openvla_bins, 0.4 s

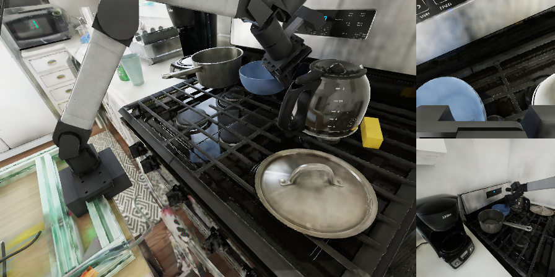R 215 -167 592, 66 31 69, 34 69 -64, 40. Camera 352, -12 -78 -62

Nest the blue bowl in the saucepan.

129 128 128 129 128 128 0
